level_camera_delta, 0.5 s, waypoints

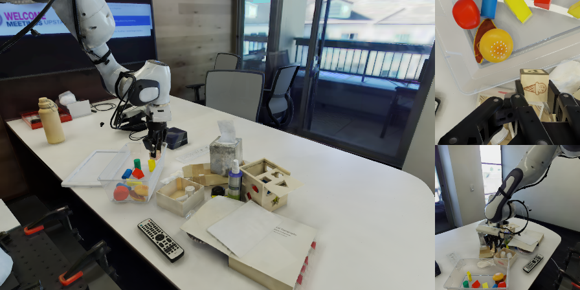R -242 469 915, -15 99 8, 38 -2 93, 29. Camera 649, 0 43 90, 100 1 0

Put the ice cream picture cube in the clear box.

R450516576498494493471
